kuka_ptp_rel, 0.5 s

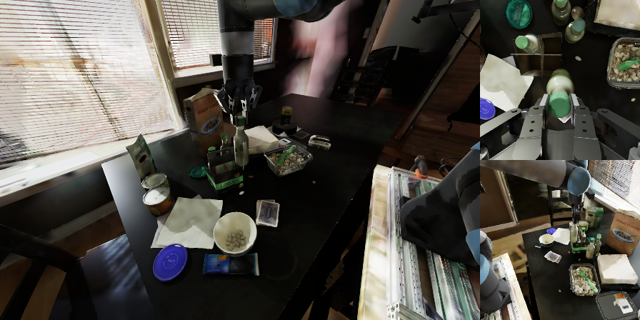R joints -185 -84 107 -112 -90 22, 514 85 289, 0 0 -100, -46 -89 0, 24. Camera 248 432 463, 50 -63 -59, -80 -60 -4

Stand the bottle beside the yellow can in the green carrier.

PTP_REL {A1 2.84, A2 4.48, A3 -5.12, A4 0.65, A5 -0.02, A6 2.84}
GRIP(0.0)
